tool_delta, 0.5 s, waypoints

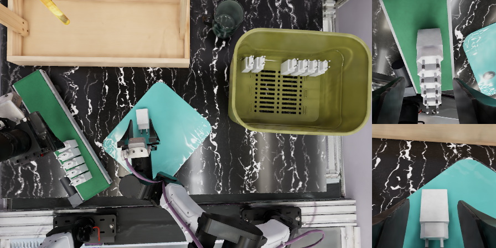R -116 680 13, -10 9 99, 99 -1 10, 56. L -339 585 -55, -1 99 12, 92 -4 40, 56. Camera 741, 4 100 1, 100 -4 0

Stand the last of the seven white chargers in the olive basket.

R457500503499500499500
